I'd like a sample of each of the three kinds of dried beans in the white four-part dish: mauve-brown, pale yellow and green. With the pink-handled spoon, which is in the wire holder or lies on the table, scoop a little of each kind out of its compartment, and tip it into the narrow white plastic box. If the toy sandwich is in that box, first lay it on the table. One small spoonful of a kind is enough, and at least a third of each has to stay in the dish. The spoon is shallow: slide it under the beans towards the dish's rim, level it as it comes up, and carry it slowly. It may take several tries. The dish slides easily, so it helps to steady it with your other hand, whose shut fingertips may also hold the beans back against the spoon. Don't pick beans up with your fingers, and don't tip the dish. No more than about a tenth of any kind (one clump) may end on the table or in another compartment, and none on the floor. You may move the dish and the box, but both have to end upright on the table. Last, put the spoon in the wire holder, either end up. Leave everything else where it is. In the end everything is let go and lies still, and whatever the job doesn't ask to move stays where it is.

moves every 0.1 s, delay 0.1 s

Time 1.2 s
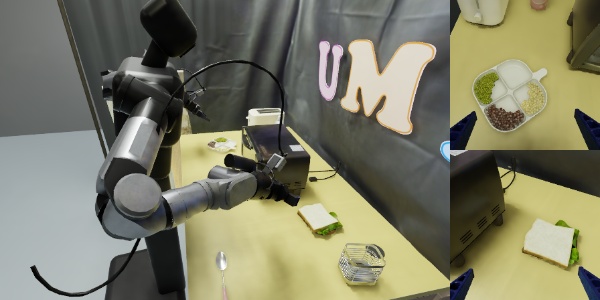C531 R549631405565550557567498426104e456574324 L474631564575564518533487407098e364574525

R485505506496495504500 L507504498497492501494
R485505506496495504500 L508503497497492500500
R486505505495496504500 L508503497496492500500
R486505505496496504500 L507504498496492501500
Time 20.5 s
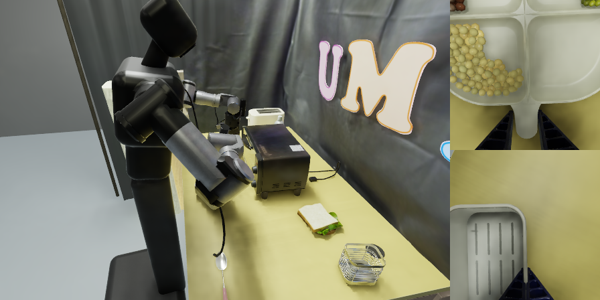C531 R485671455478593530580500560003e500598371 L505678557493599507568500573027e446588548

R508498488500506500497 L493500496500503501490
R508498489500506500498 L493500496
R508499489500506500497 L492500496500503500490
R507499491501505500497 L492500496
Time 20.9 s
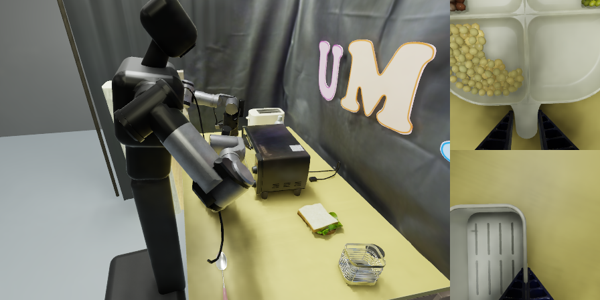C531 R488671450481593532585500552003e499596366 L503678555493599507571500570027e444589549

R507499490501506500498 L493500495500503500490
R507499489500506500497 L493500494500503500490
R508499489500506500498 L492500494500503500490
R508498489500506500497 L492500494500504500490
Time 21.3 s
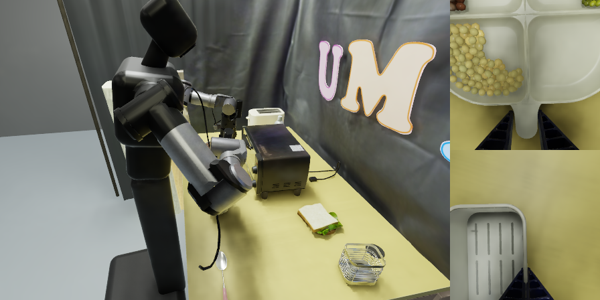C531 R492670445484593534590500544003e497595360 L500678553493599508574500567027e440589551

R508499488500506500497 L492500494500504500490
R508499489500506500497 L492500494500503500490
R508499489500507500497 L492500494500503500490
R508498489500507500498 L492500494500504500490
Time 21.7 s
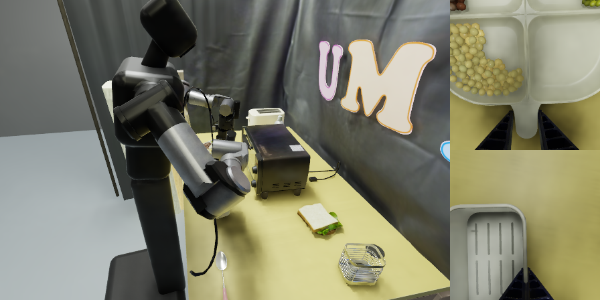C531 R495670441486593535593500536003e496593355 L497678550494599508577500564027e437589552

R508499488500506500497 L492500494501504500490
R508499489500506500497 L492500493501504500490
R508499489500506500498 L492500493500504500490
R508499489500506500498 L492500494500504500490
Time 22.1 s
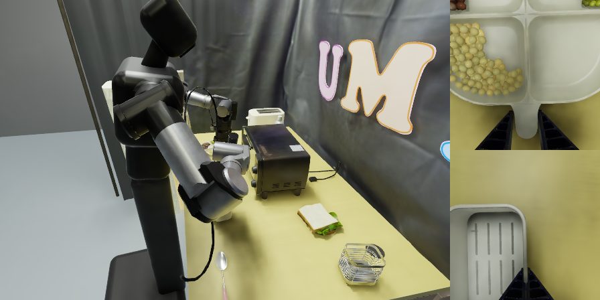C531 R499670435490593536596500527003e494590350 L493678547494599509581500559027e434588553

R508499488500506500498 L493500493500504500490
R508499489500506500498 L493500491500504500490
R508499489500507500497 L493500491500504500490
R508499489501507500497 L493500492500504500490
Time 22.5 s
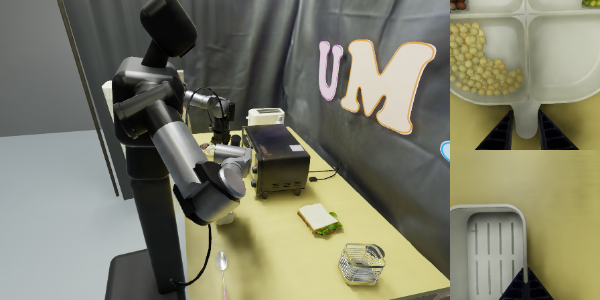C531 R502669430494593537598500518003e492587346 L491678544495599509584500554027e432588553

R508499488500506500497 L494500492500504500490
R508499488500506500497 L494500491500504500490
R505499494500504500497 L496500494
R505500493500504500498 L496500494500503501490e497505497
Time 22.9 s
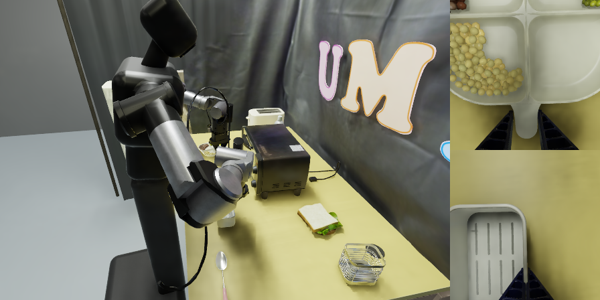C531 R505669426496593537599500511003e490585342 L489678541495599509587499550027e431589553

R507500491500505500498 L495500492500504501490e496505497
R509500489500506500497 L495500489499504500490
R510500489500506500497 L495500490500505500490
R510501488500506500497 L495500490500505500490
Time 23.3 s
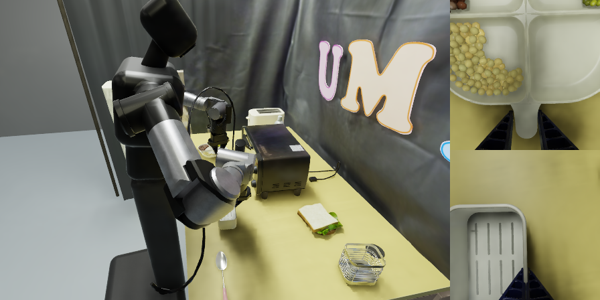C531 R508669422499593538600500503003e488583340 L487678537496599509590500544027e430590552

R510501488500506500497 L495500490500505500490
R507501491500505500497 L496500493
R507500491499505500498 L497500493500503500490
R509500490499506500497 L496500490500504500490
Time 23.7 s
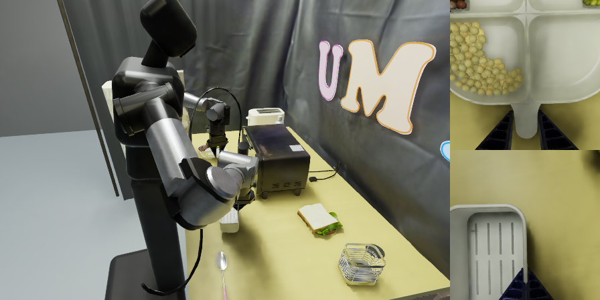C531 R511669418502593537600500495003e487581337 L486678534496599510592500539026e429590552

R511501488500506500498 L496500488500505500490
R510501488500506500498 L497500488500505500490
R510501487500506500498 L497500488500505501490
R510500488500506500498 L497500487500505501490
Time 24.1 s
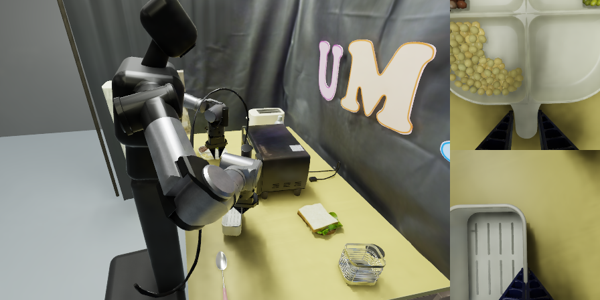C531 R515669414505593538599500487003e486579335 L485678530496599511595500533027e429591552

R507501491499505500498 L498500490500504500490
R507500492500505500497 L498499490499504500490
R509501490500506500497 L498499488499504500490
R511501487499506500497 L499500487500505500490
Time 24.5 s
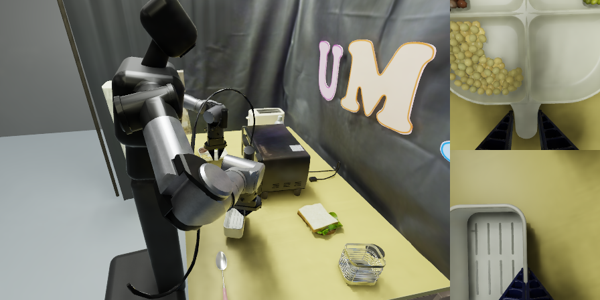C531 R518669411508593537598500480003e485577334 L484678526497599510596500528026e430592551

R511500488500506500498 L499500487500505500490
R511500488500507500497 L499499486500505500490
R510501488500507500498 L498499486500506500490
R507501493500504500497 L500499491500504499490
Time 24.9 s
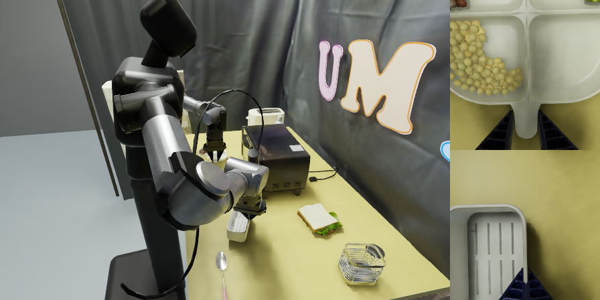C531 R522669406511593536596500471003e484575333 L483678521497599511598500520026e431593550

R507501492499504500497 L500499491500503499490
R509500490500506500498 L500499489500504500490
R511500488500507500497 L500500486499504500490
R511501487499506500497 L501499487500505500490
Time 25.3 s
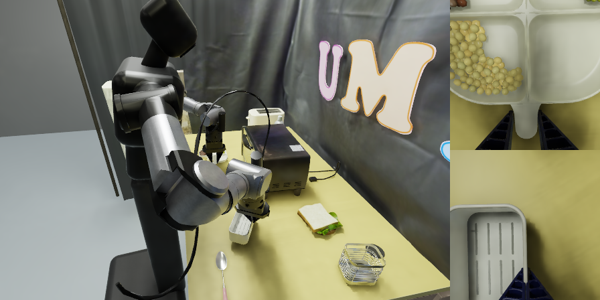C531 R526669402513593535593500464003e483574332 L483678516498599511599500515026e432594549

R511500488499506500498 L500499486500505500490
R511500488500507500498 L500499486500505499490
R507500493500504499498 L501499492
R507501492500504500497 L501499491499502500490
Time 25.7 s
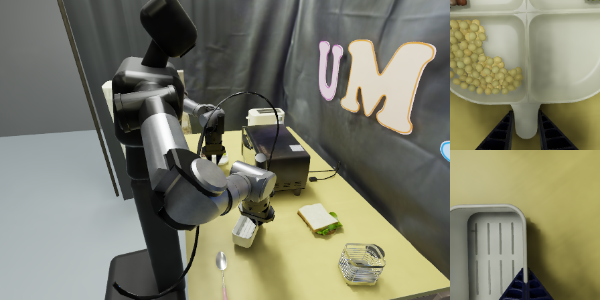C531 R529669399516593534591500458003e483573331 L483678512499599511600500510026e433596547

R509500491500506500497 L501499489500503500490
R512500487499507499497 L501499487500504500490
R511501489500506500497 L502499486500505500490
R512501488500506500498 L502499487500505500490
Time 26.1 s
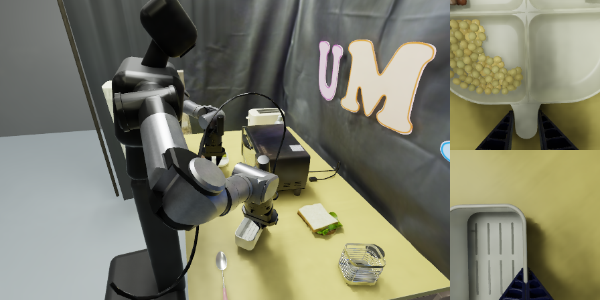C531 R533669394519593533587500450003e482572330 L483678507499599511600501504026e435598545

R512500488500507500498 L502499487500504499490
R511500489500507500498 L502499487500504499490
R512500489499507500498 L502499485500504500490e511499497
R512500488499507500498 L502499486500504500490e513498497
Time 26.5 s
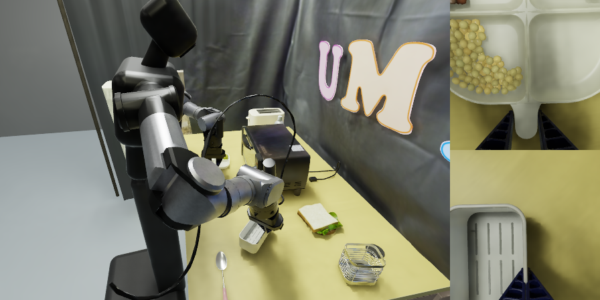C531 R537669391521593531582500443003e482572330 L483678502500599511600500499026e438599543

R512500489500506499497 L503499486500504499490
R512500490500507500498 L503499486499504499490
R510501490500507500497 L503499487499504500490
R511500490500506500498 L503499488500503500490
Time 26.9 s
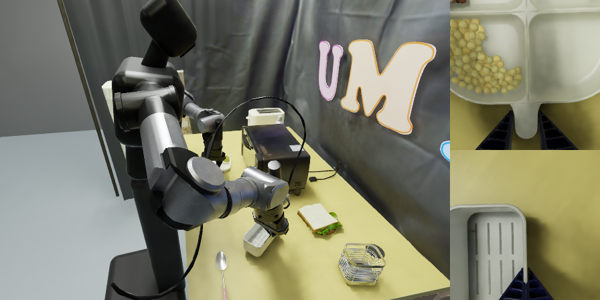C531 R541669387525593528576500435003e482572330 L483678497501599510600500494026e442599541

R511500490500506500498 L503499487500503500490
R512500489500507500497 L503499487500504500490e514498496
R512500490500507500497 L503499487500504499490e515496496
R512500490500507500498 L503499487500504499490
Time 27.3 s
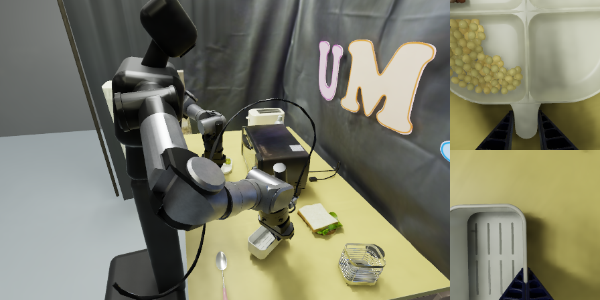C531 R545669382527593526570500429003e483572331 L484678492501599511599500489026e446600539

R511500491500506500497 L503499487500503500490
R511500490500506500497 L504499488500503500490
R512500490500507500497 L504499488500503499490
R512500490500507500498 L503499487500503499490
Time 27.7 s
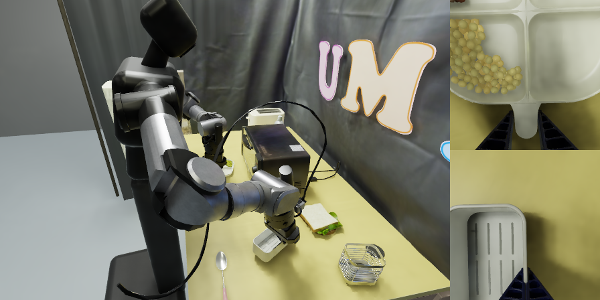C531 R550669379529593524563500423003e483573331 L485678486501599510599500484026e450600536

R512500491500507500498 L503499487500503500490e515496494
R512500490499507500497 L504499487501503500490e517495494
R511500492499506500498 L505499489501503499490
R511501493500506499497 L504499489500503499490
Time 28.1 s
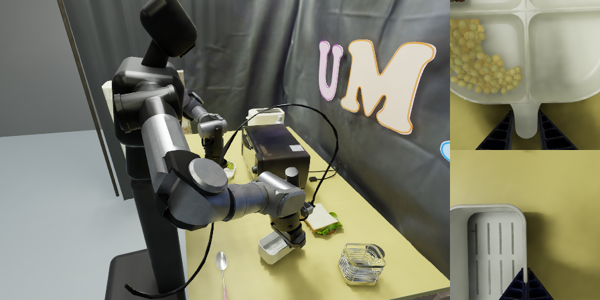C531 R555669375531593520555500416003e484574332 L486678480502599510598500480026e454600532

R513502492500507499497 L504499489
R514502492500507500497 L504499487500503500490
R514501492500507500497 L504499487500503500490e514495492
R514501493500507500497 L504499487500503500490e515494492
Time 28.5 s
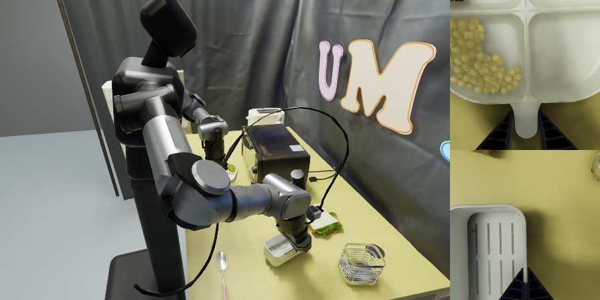C531 R560670372533593517546500411003e486576334 L487678475502599510597501476026e458600529

R510501494500505500497 L504499490
R510501496500505500497 L504499491
R510502497500506500498 L504499490500502499490
R511502498500505500497 L504499489
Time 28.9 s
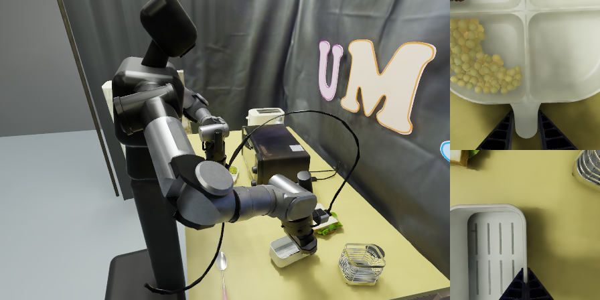C531 R564670371535593515540500409003e487577336 L487678472502599510597500474026e461599526

R509503497500505500498 L504499491e512494494
R508502497500505500497 L503499493500502500490e512492495
R507502498500504500497 L504499493
R507502498499503500497 L503499492
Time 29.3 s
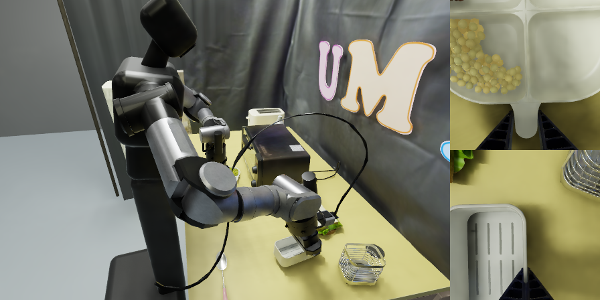C531 R567671370536592513534500406003e490579338 L488678468502599510596501472026e464598524

R506502498499503501497 L503499493
R504502499 L502499496500501499490
R503502499500502500498 L502499496e508494498
R502503500 L502499495e509493497
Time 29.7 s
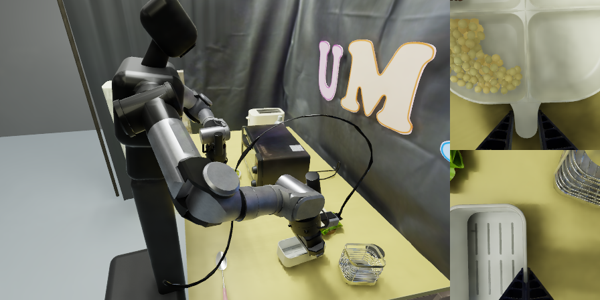C531 R569672369536593512532500405003e491580339 L489678466503599510596500471026e466598522

R503503500500502500497 L503499495500502500490
R503502500 L503499496
R503502500 L502499496
R503502500 L502499495
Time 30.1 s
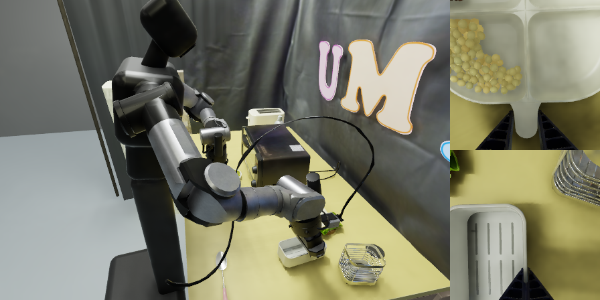C531 R570673369536593511530500405003e491581340 L489678465503599510595501470026e468597521

R502503499500502500497 L502499495
R502503499 L502499496500501499490
R503502500 L502499496e507494498
R503502500 L502499496500501500490e508493497
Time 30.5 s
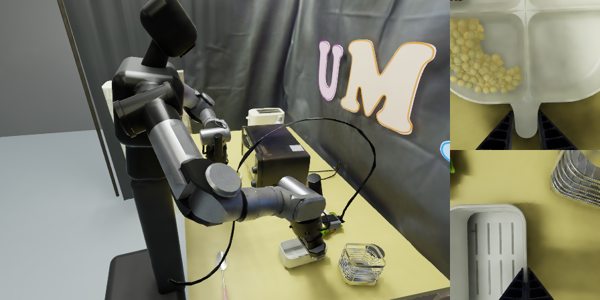C531 R571674369536593511529500404003e492582341 L489678463503599510595500469026e469596520

R503502500500501500497 L503499496
R503502500 L503499496500501499490
R503502500500502500497 L502499495
R501502500 L502499496
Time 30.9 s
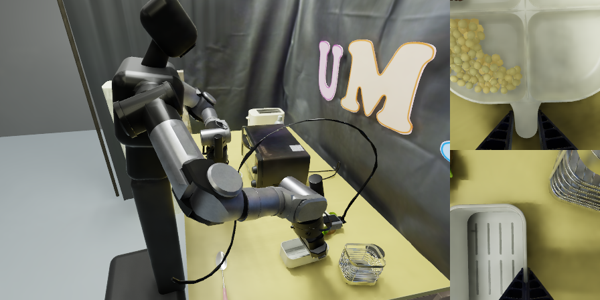C531 R572674369536593510527500404003e492582342 L490678462503599510595500468026e470595519

L502499498
hold
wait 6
R500500499500500500531 L500500500500501500520
R500500499500500500532 L500500500500501500520
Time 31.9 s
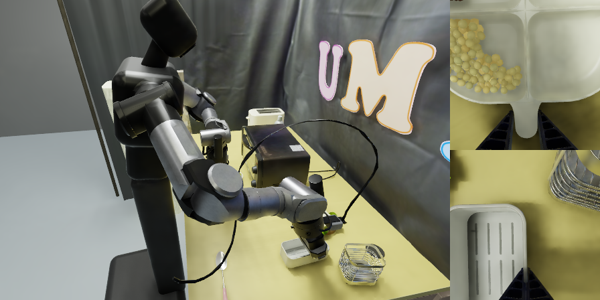C531 R572674369536593510526500404012e493583342 L490678462504599510595500467029e470595518

R500500500500500500522 L500500500500500500516
hold
hold
hold
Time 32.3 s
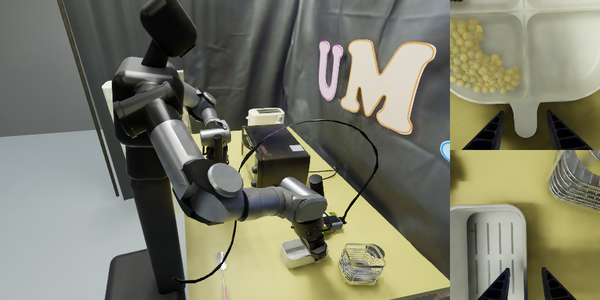C531 R572674369536593510527500404033e492582342 L490678462504599510595500467044e471595519

hold
R500494500500498500500 L499495501
R499488501500495500500 L499489502
R500485501500495499500 L500486503
R499486502500495499500 L500485503
R499486502500494500500 L500485503
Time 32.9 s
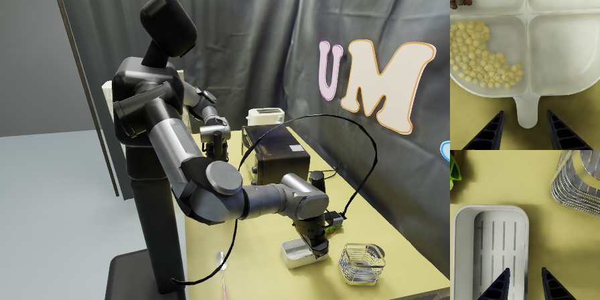C531 R571669370536592512533500406033e492579340 L490673462504599510595500467044e472593520

R499485502501495500500 L500486503e508487505
R500485501501496499500 L500487503e509485505
R495490504500496499500 L501490508500502500500
R491494508500496500500 L499493512
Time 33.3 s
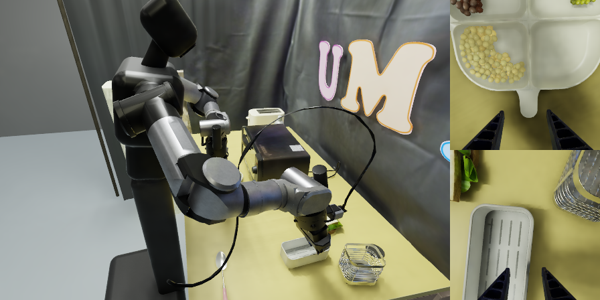C531 R571664370536592515539500408033e491576338 L489668464503599510594500466044e473589522

R489496511500495500500 L499494514501501499500
R490495510500496500500 L498494513
R490495510500496500500 L499494513501502500500e503487511
R490495510500496499500 L499494514e503485511
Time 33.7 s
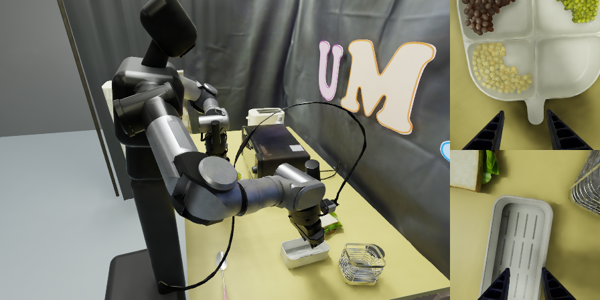C531 R566662375534592517545500410033e490575336 L489666469504599511594500465045e473587527

R493497506 L500496509
R493498507500498500500 L498498509501501499500
R492498509500497500500 L498498512
R489499511500497500500 L498498514501501500500
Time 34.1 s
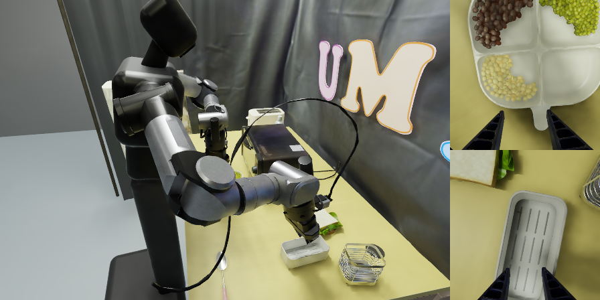C531 R563661378534592519548500412033e488574335 L489664474505599512593499464045e473583531

R489500510500497500500 L498499513501502500500e499490510
R488500510500497500500 L497499513e498490510
R488499509500497500500 L499497515501502500500
R488499510501497500500 L498498514
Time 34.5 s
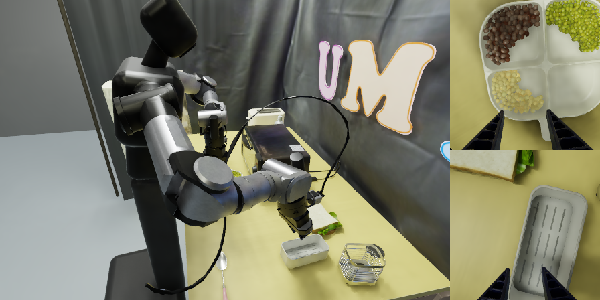C531 R559661382534592520551500414033e487574334 L488663480506599513592500461045e471580535

R492499508 L498498510
R492499509500498500500 L498499510501501500500
R491499510500497499500 L497499512
R488500510500497500500 L497498514501501499500
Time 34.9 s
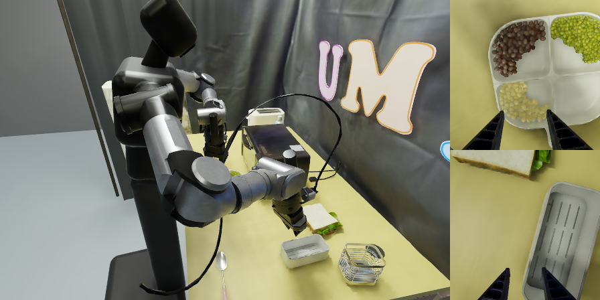C531 R555661385533592522554500416033e486573333 L488662484506599514592500460045e469577539

R488500510500497500500 L497498514501502499500
R489499510500497500500 L496499513
R488499510500497500500 L497499514501501500500
R488499510500497500500 L497499514
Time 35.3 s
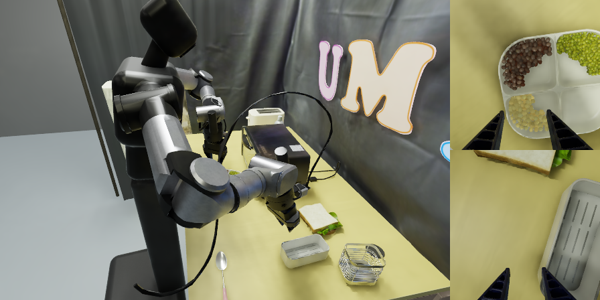C531 R551660389533592523557500418033e485574333 L487661490508599515591499458045e467575543

R490500508 L497499510500501500500
R491500508500498500500 L497499511501501500500
R490500510500497500500 L497499513501502500500
R488500511500497500500 L497499514
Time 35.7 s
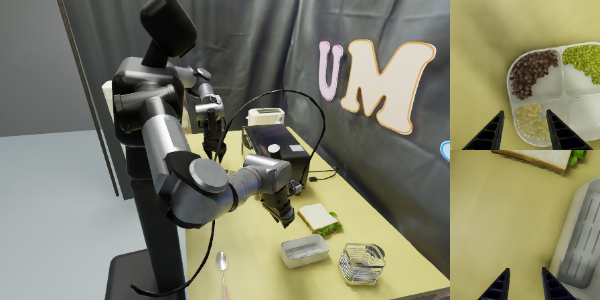C531 R547660393532592524559500420033e485574332 L486661495509598516590499456045e464573546

R488499511500497500500 L497499513501501500500
R487500511501497500500 L497499513
R488500511501497500500 L497499514501502500500
R488500511500497500500 L497499514
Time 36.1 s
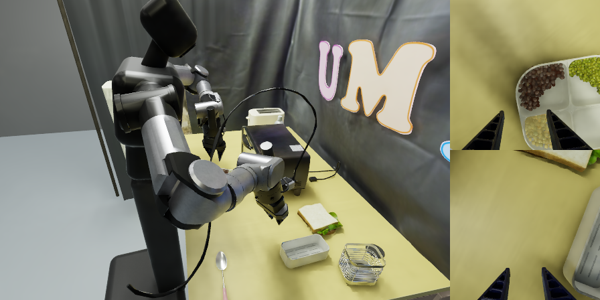C531 R542660397531591525563500422033e484575332 L486660502510598517589499454045e460570550

R490499509 L497499510
R490499509501498500500 L498499511501501500500e490500507
R489499510501497500500 L497499512e488500508
R488500511500497500500 L497499514501501500500
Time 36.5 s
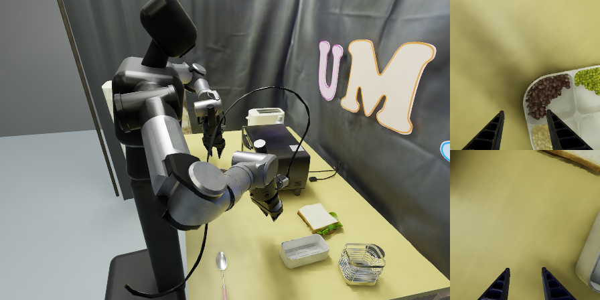C531 R539660400531591527565500424033e483576332 L485659506510598518588500453045e457568552

R488500512500497500500 L498499514
R488499512501497500500 L498499514501502500500
R489498511501497500500 L497499514
R488499511500497500500 L497499513501501500500
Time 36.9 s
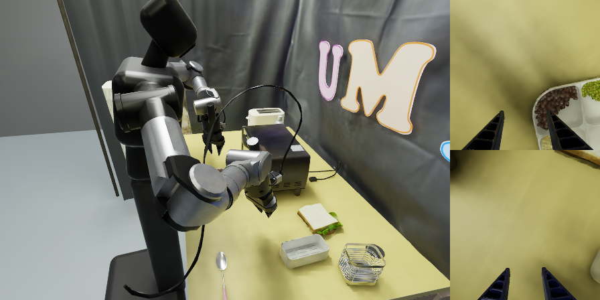C531 R534659405530591528568500427033e483577333 L485658512511597520587500450045e453566556

R490500509 L498500510
R491499509500498500500 L498500510501501499507
R490499510500497500500 L498499513501502499507
R489499512501497500500 L496499514
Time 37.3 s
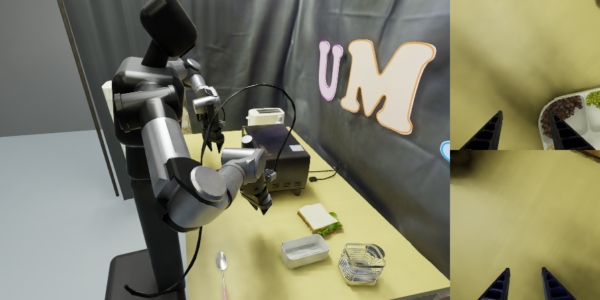C531 R530659408529591529570500429033e483579334 L485658517513597521586499449051e449563558

R489499512501497500500 L497499514501501500500
R489499512500497500500 L497500514501502500500
R489499512500497500500 L498500514501502500500e487498505
R489498512501497500500 L497499514501501500500e487498505
